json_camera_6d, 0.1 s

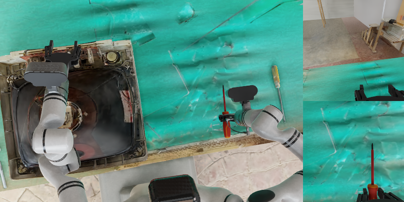R 278 58 1390, -17 1 99, 98 -12 17, 28. L -252 -158 1076, -4 -78 63, 100 1 8, 62. Camera 1449, 8 -8 -99
{"right": {"position": [0.278, 0.058, 1.390], "rotation": [-0.122, -0.993, -0.007, 0.978, -0.121, 0.172], "gripper": 0.028}, "left": {"position": [-0.252, -0.158, 1.076], "rotation": [0.073, -0.630, -0.773, 0.996, 0.013, 0.083], "gripper": 0.062}}

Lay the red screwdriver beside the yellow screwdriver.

{"right": {"position": [0.299, 0.053, 1.392], "rotation": [-0.126, -0.992, -0.002, 0.978, -0.124, 0.165], "gripper": 0.000}, "left": {"position": [-0.252, -0.158, 1.076], "rotation": [0.073, -0.630, -0.773, 0.996, 0.013, 0.083], "gripper": 0.062}}
